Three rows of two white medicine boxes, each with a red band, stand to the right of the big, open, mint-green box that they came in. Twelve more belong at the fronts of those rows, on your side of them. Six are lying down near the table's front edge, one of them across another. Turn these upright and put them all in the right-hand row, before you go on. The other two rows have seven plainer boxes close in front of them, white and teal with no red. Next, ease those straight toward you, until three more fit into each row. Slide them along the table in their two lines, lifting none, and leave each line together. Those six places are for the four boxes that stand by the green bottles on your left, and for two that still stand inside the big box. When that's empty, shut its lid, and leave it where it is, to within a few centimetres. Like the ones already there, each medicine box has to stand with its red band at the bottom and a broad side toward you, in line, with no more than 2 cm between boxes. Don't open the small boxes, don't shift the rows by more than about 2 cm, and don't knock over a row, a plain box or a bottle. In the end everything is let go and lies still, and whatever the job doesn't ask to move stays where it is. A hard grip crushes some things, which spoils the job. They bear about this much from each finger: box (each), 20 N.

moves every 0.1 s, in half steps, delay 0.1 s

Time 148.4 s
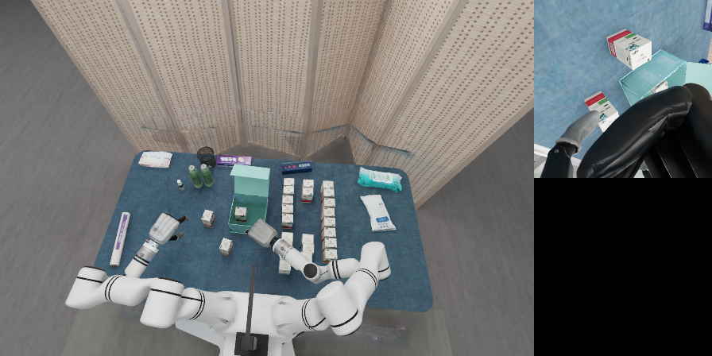C559 R489789347476596487417487555056e587725309 L416774357555577533528446579049e377709288

R371520511468468501500 L469490509477462470500
R382520510466468503500 L480494506480466476500
R418516505472474504500 L490498501484478481500
R446512501478478506500 L494498503491484489500
R464516497486488503500 L496500500495492494500
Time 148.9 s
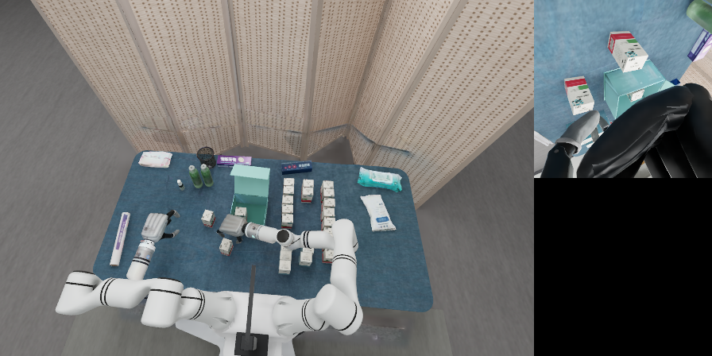C559 R464794349481588457406496535056e567722324 L412773358561571536497457590049e375704284

R466516499494494503500
R477510494 L496500500
R492502499
hold
hold
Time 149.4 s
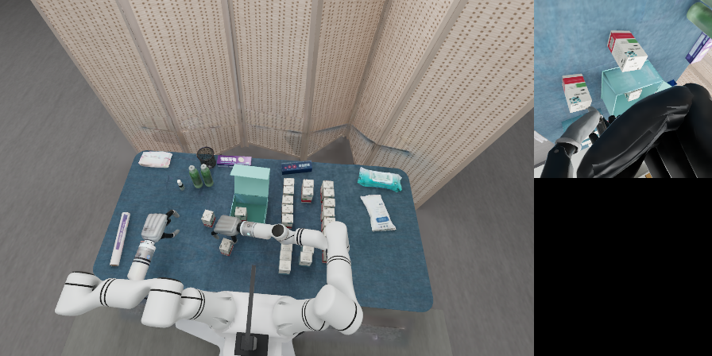C559 R460796349481587454406496533056e563726322 L412772358562570536496458590049e375704284

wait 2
R500516500
R502534500
R504542498
R502540498
R500530498
R500522498
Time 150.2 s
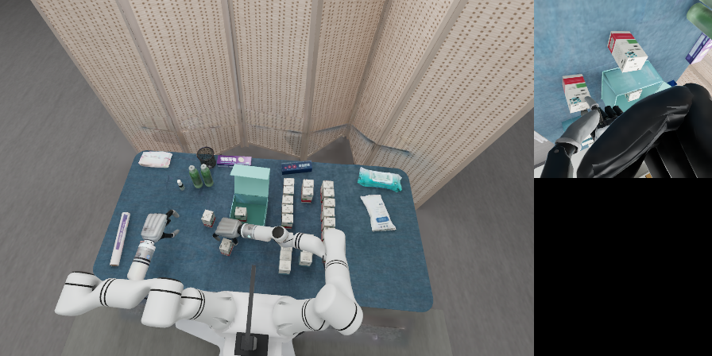C559 R460805348481587455405496532056e561733318 L412772358562570536496458590049e375704284

R500512500500500500491
R500508500500500500491
R500502498500500500483
R502502498498500500483
R502500498498500500483
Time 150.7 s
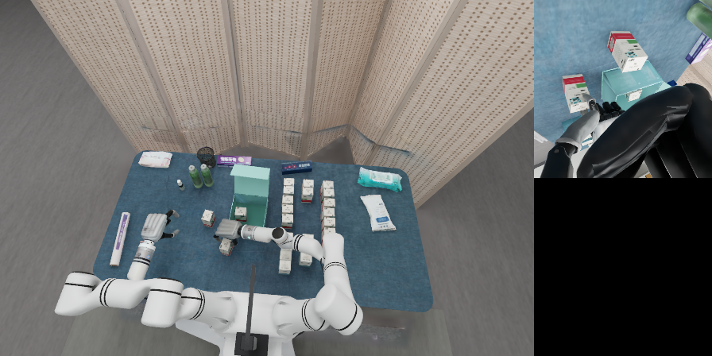C559 R460806348481587455405496532040e560735317 L412772358562570536496458590049e375704284

R500500500500500500484
R500500502500500500486
R500500500500500500491
R500500500500500500491
R500482500500500500491
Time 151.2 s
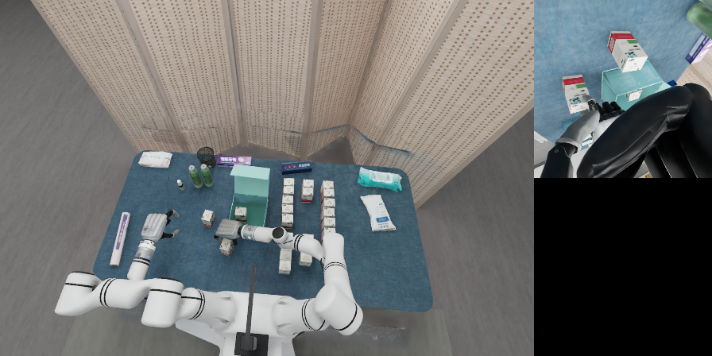C559 R460806348481587455405496532037e561734317 L412772358562570536496458590049e375704284

R500464498
R506430503500506500490
R513406507498514500490
R546402524500532500490
R575412533498546500490
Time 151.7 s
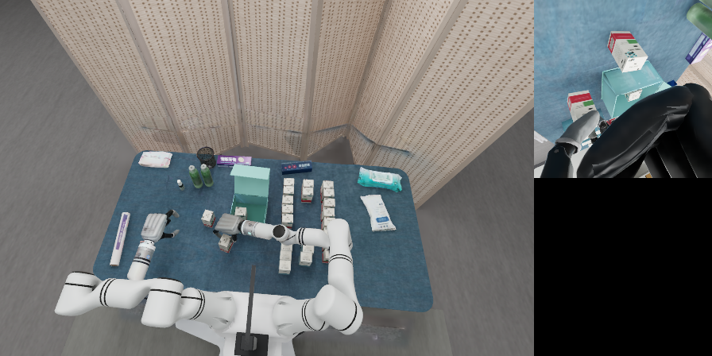C559 R463788350474586455410496544036e568718325 L412772358562570536496458590049e375704284

R606440545498550500490
R619458552498546500490e567440488
R627478553500544498490e566452478
R627484555506538495490
R627492549504538500490
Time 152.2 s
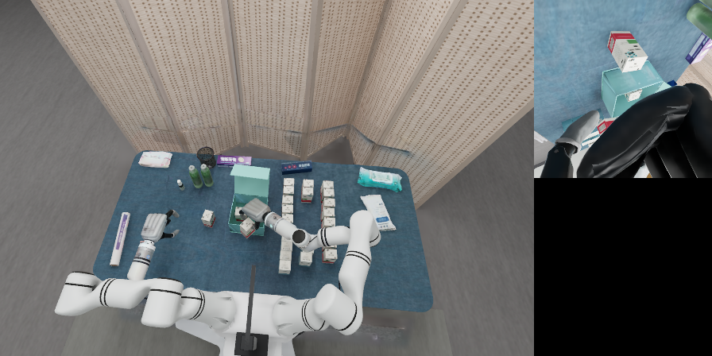C559 R492777363459586469435496576036e583703322 L412772358562570536496458590049e375704284

R627492553504536500490
R625494553506536499490e554488457
R625494555508536499490
R625502553508538499490
R625504555510540499490
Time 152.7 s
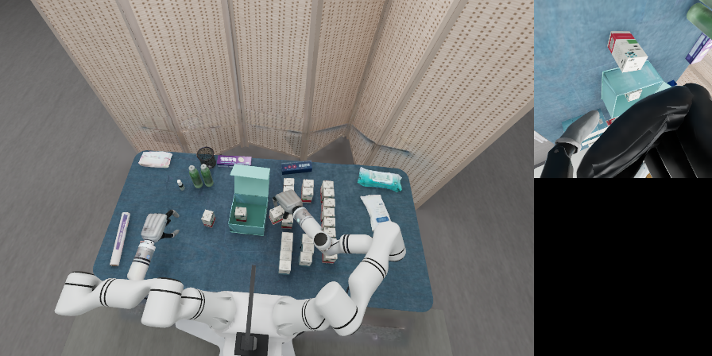C559 R521776375452586486459493591036e596702313 L412772358562570536496458590049e375704284

R624512559514544499490
R622520561516548501490
R605548553518550504490
R591568550520550504490e471624464
R557588529510528501490e465606469
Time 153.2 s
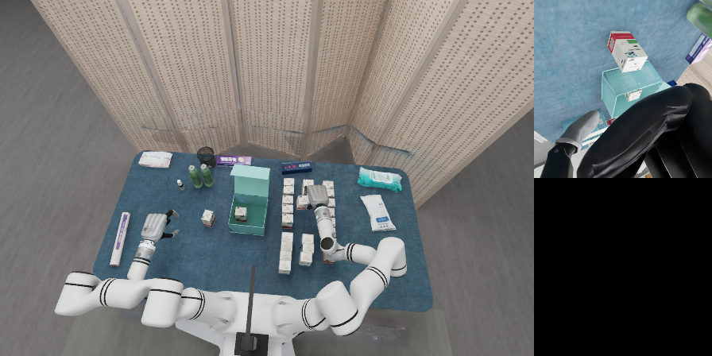C559 R552785391452585521503477597036e598716304 L412772358562570536496458590049e375704284

R532590517504510500490
R515570509
R504552502
R498524500
R500508498
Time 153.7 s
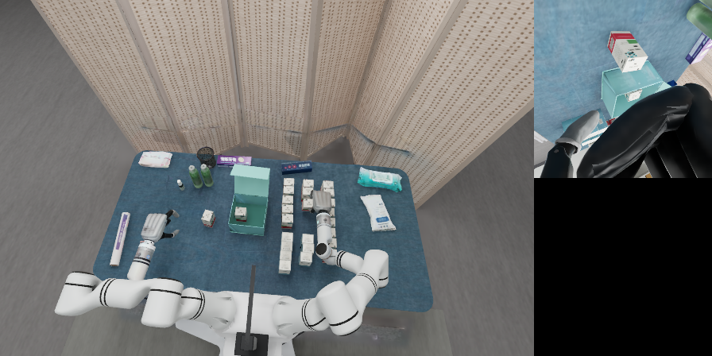C559 R557801393453585525508476597036e592731301 L412772358562570536496458590049e375704284

R498500500
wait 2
R501512508
R501524516498502502490
R499524514
R497518508
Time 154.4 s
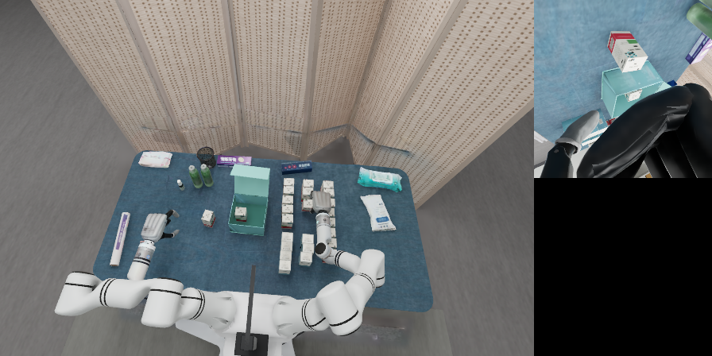C559 R557804395453584525509477597036e590733302 L412772358562570536496458590049e375704284

R498512504500500500527
R498508502500500498527
R498502502500500500512
R498500500500500500505
hold
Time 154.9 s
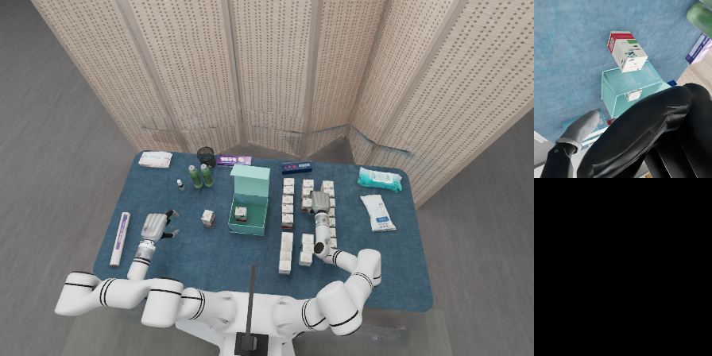C559 R556806395453585525509477597049e588734302 L412772358562570536496458590049e375704284

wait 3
R500492500
R500484500
R500460502
R502442502
R467450491496496504500
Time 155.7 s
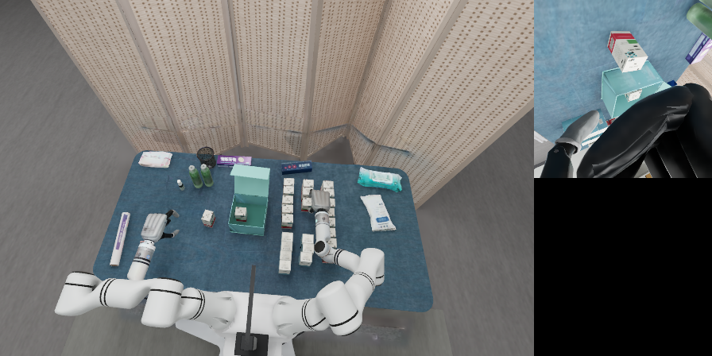C559 R556801395453585524508477597049e590732303 L412772358562570536496458590049e375704284

R432470480493492507500
R394478477491488507506e483508512
R386478480493488507506e469516517
R376480483493490511507
R378482487493492507505
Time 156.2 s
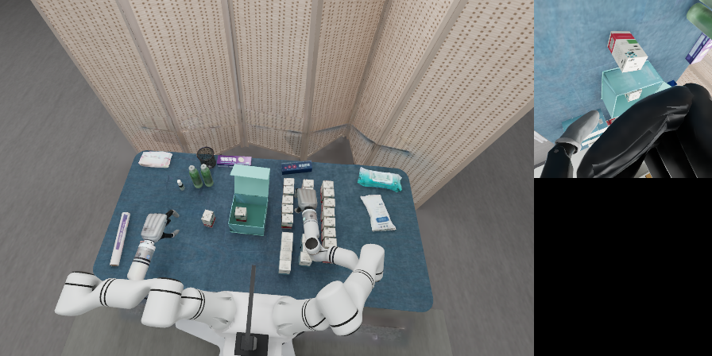C559 R536794391449585515501483599053e587730306 L412772358562570536496458590049e375704284

R379482489493492507505
R379482489493492507505e432520528
R379482491492494505500e424518527
R379482493493494507500
R381482493493494507500
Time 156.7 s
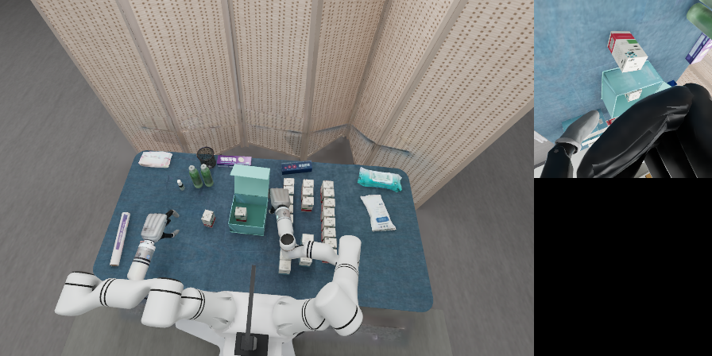C559 R502789388445583505494490599056e569733315 L412772358562570536496458590049e375704284

R383480492491494507500
R397478491491494507500
R413478490491494507500
R445484493490496505500
R463486493490496505500
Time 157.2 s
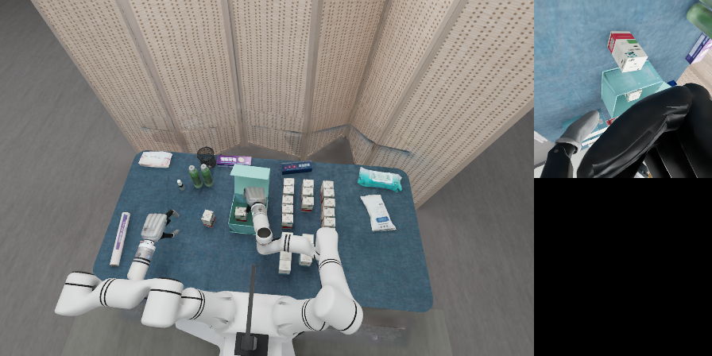C559 R480784385441580496489497599056e553732320 L412772358562570536496458590049e375704284

R486494499494498503500e494504499
R496496502e497508494
hold
hold
hold
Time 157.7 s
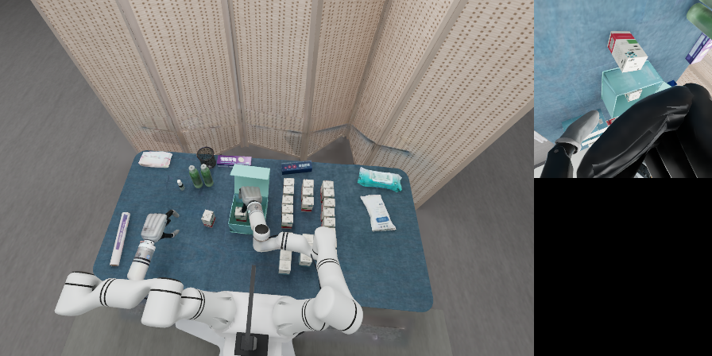C559 R476783385440579492488501599056e550732320 L412772358562570536496458590050e375704284

R502538502
R502576502
R502592496
R500584498
R500564498
R502550498
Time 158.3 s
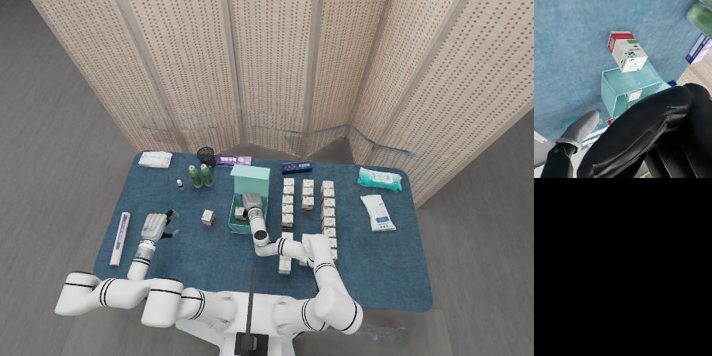C559 R477802385439579492489501599056e548737316 L412772358562570536496458590050e375704284

R500528500500500500491
R500514498500498498491
R498504498500498500483
R498502500500500500483
R500500500500500500483
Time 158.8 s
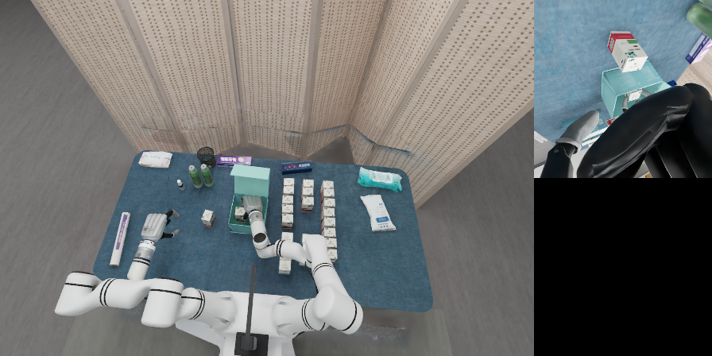C559 R476806385439579492488501599039e546737316 L412772358562570536496458590050e375704284

R500500500500500500484
R500500500500500500485
R500500500500500500491
R500500500500500500491
R500482500500500500491
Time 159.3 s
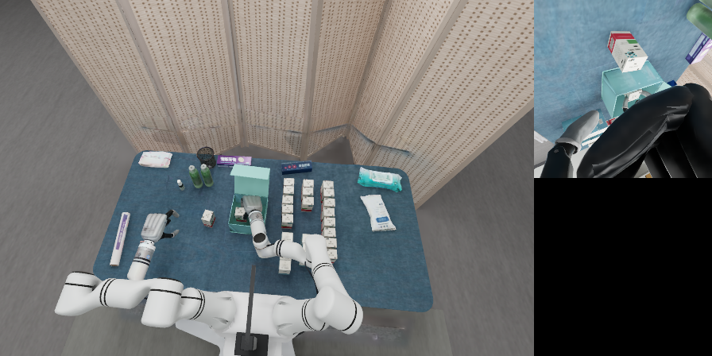C559 R476806385439579492488501599038e546736316 L412772358562570536496458590050e375704284

R500464500
R500432502
R500410502
R524406502514504503490
R546414496527506506490
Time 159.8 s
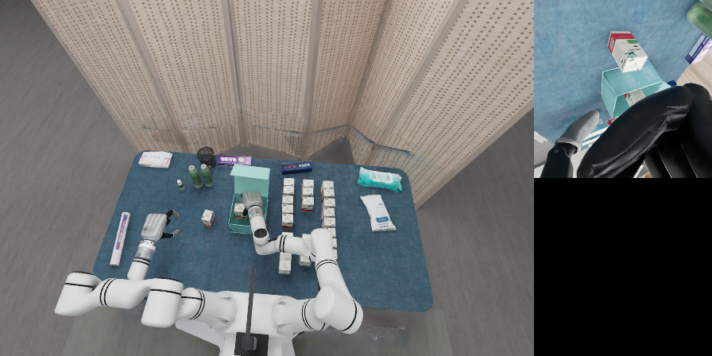C559 R477789385439579495488497599038e554733319 L412772358562570536496458590050e375704284

R585440488526506504490
R609452486522504502490
R625468485518504498490
R625474483514502499490
R625484483510502499490
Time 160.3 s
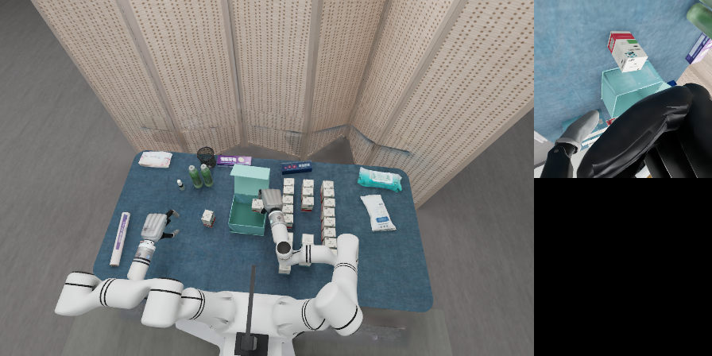C559 R501778382437577511492480598038e574732313 L412772358562570536496458590050e375704284

R627486485508502499490e612482424
R627494485506500497490e605474412
R627500489
R628514495502498496490
R626526499497496492490
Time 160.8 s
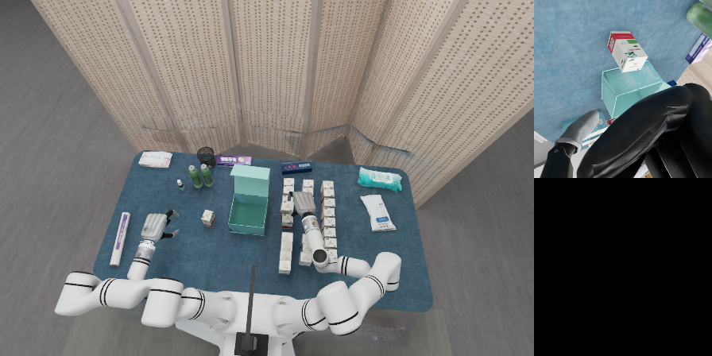C559 R535776379437576515493474596038e600725295 L412772358562570536496458590050e375704284

R611558506493494491490
R594580514489494491490e511506463
R559592509491496491490
R531588507
R506568501
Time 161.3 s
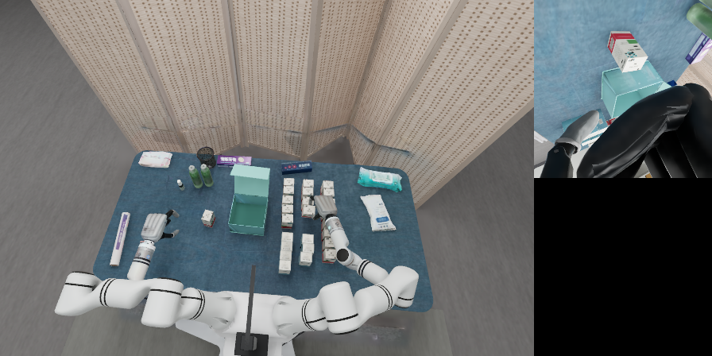C559 R554795381440579508489481598038e605724286 L412772358562570536496458590050e375704284

R506548501
R502522502
R500508500
hold
hold
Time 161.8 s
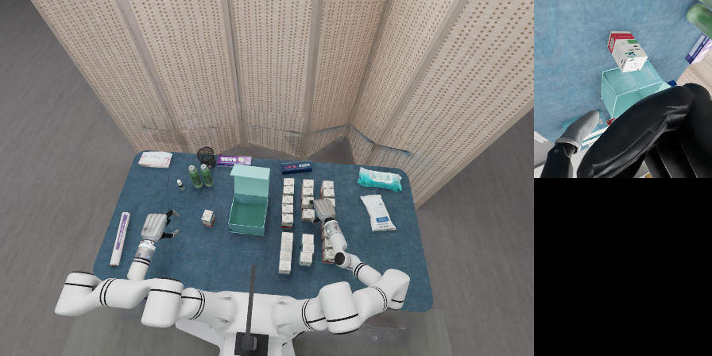C559 R555801381441580508488481598038e601730285 L412772358562570536496458590050e375704284

hold
R499510508500498500490
R499520512
R501524510
R498520504500498500490
R498512502500498500526
R500508500500500500526
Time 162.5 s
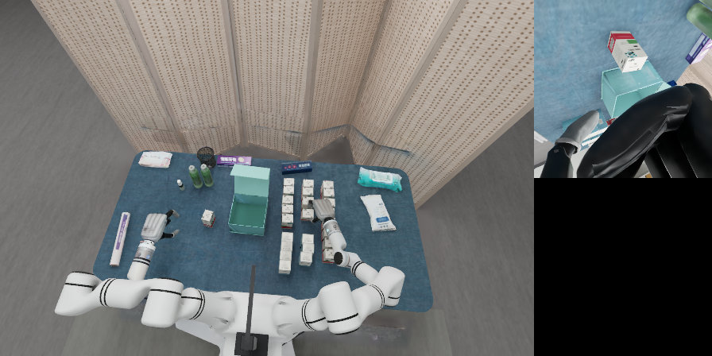C559 R555805383440580507487481597039e599731288 L412772358562570536496458590050e375704284

R500502500500500500511
R500502500500500500505
hold
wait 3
R500492500 L502502502495500512500
R500484500 L504504504492500525500
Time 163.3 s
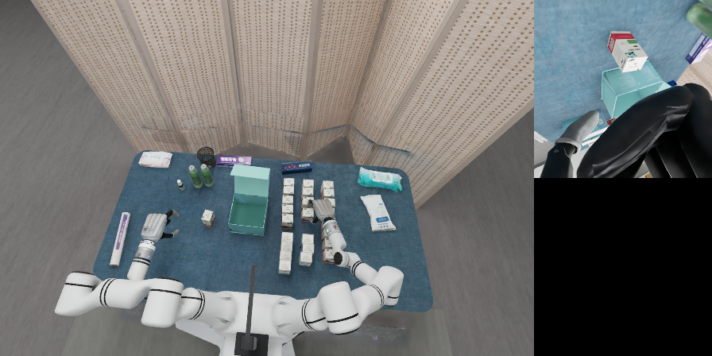C559 R555805383440580508487481597050e599731288 L412773358560572535496458591050e375703285

R500460500 L522516518487502537510
R504442500 L535530529482502546510
R504428496502506498500 L554536539482502542512
R505426490505510493500 L560544545483500538510
R506434475513524487500 L573554552483500538510
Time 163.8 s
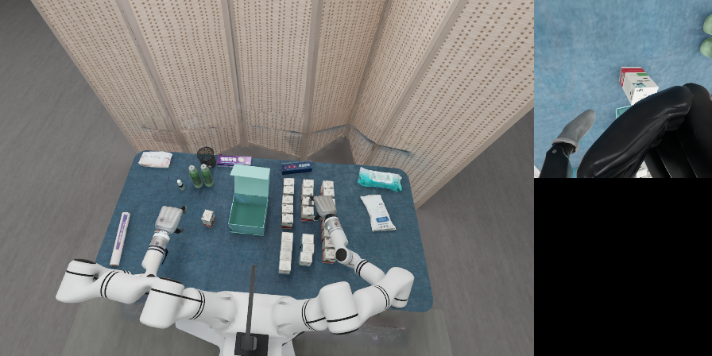C559 R556793382444582510488480597050e603727285 L417780365526593525512471595059e378701294

R515444463522534472500 L579562557481502540507
R524456434526538472500e468568435 L579558557482500544505
R539460414530538471500e455578406 L573556554480500548500
R564468402526530482500 L555540535482500542500
R575472395521520490500 L536524521485500537500
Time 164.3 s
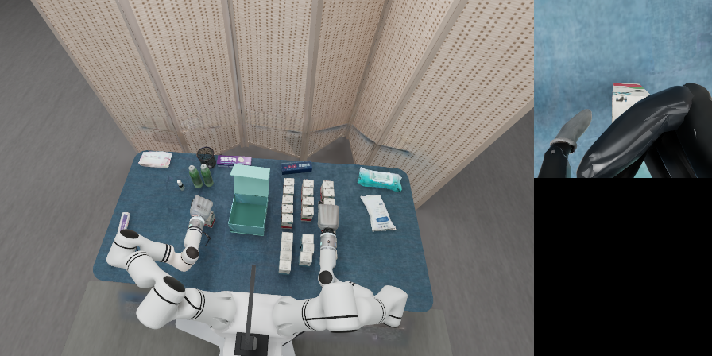C559 R563780368472587540506460591051e600734272 L434794378483598509521495598065e395716319

R600472403514506497500 L515512511490498527500
R603468413509496507500 L510506503494500519500
R604466431503490512500e550376433 L502502500497500510500
R592464446500484518500e540374456 L504500500
R585466462496482518500
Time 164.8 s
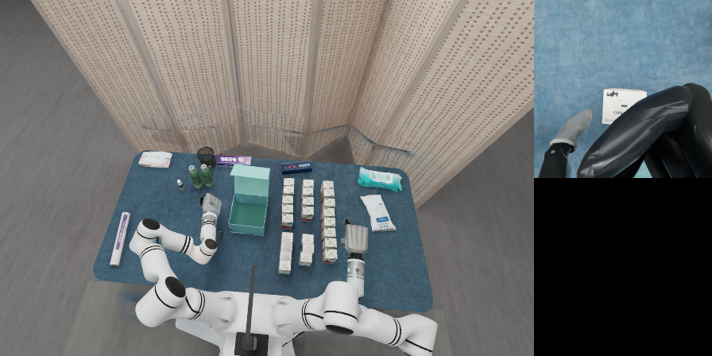C559 R585772347463579549512451587051e608717252 L437797381465594502521505598065e407718328

R576466471494480519500
R564468478495484512500
R561470483497488506500
R547472488498494504500
R541476492
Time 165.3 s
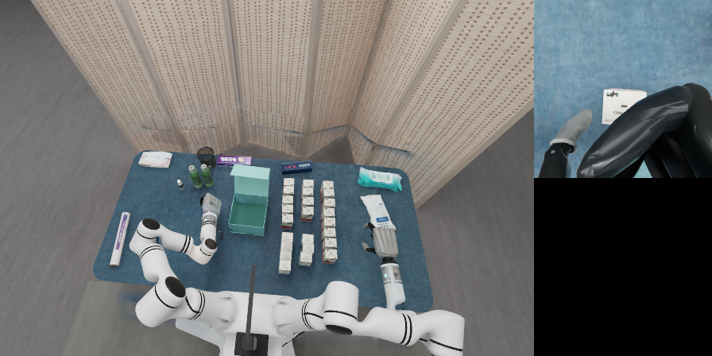C559 R601763341444572541508456589051e613695253 L437797381465594502521505598065e407718328

R520486496
R508496497
hold
hold
L500518500
L500536500
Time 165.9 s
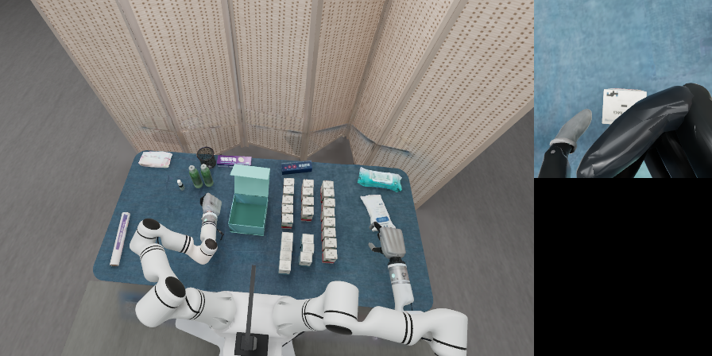C559 R605761340445573541507456589051e613691253 L437797381465594502521505598065e407719328

L500544498
L500540498
L500530498
L502524498
L502514500500498500491
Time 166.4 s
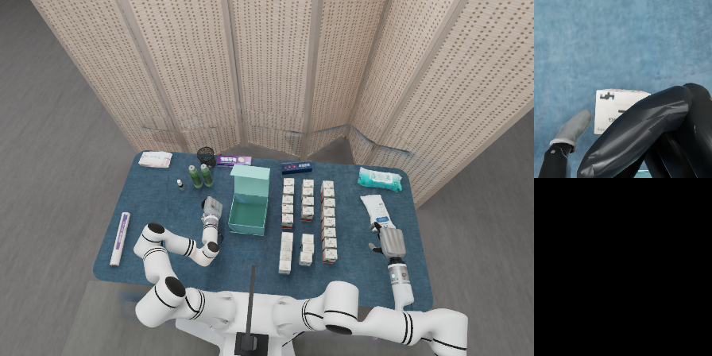C559 R605761340445573540507456589051e613691253 L437805381465594502520505598065e409724327

L500508500500500498491
L500504500500500498483
L498502500500500500483
L498500500500500500483
L498500500500500500484
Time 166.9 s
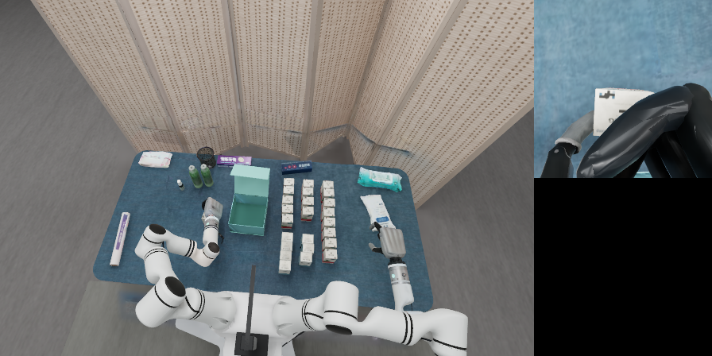C559 R605761340445573541507456589051e613691253 L437807381465594502520505598044e410725326

L500500500500500500488
L500500500500500500491
L500482500500500500491
L498464500500500500491
L498450502515510493490
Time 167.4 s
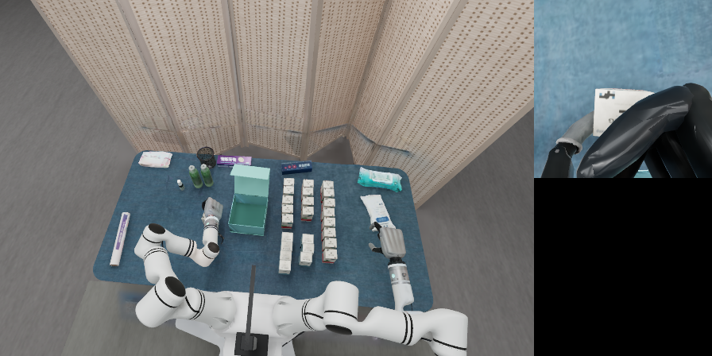C559 R605761340445573541507456589051e613691253 L437804380466594502520506598044e407724325

L500448500529522483490
L501446490535532483490
L509440489537538487490
L530440481536544495490
L546440476534546501490
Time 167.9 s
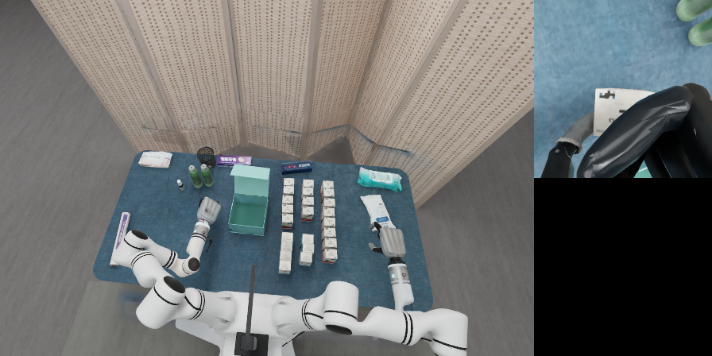C559 R605761340445573541507456589051e613691253 L441789378484592537546474585044e397719320

L576446471527550506490
L592450470521552514490
L612456472512554519490
L622464473504552522490
L626470477496550522490
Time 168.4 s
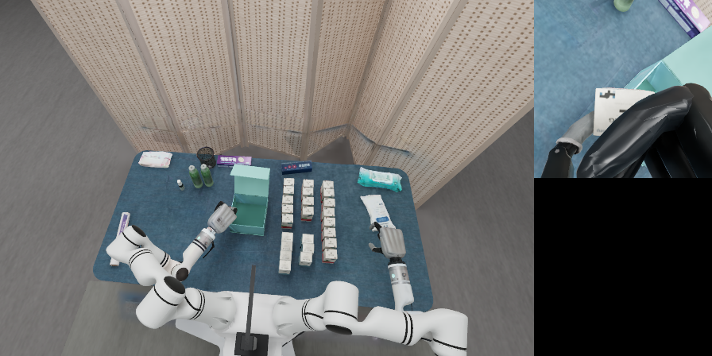C559 R605761340445573541507456589051e613691253 L462779372495584554578470554044e398713323

L627476479490548525490
L625480487484548525490e586390563
L627484487480550526490e599378551
L618484494480548528490
L610488496476546526490
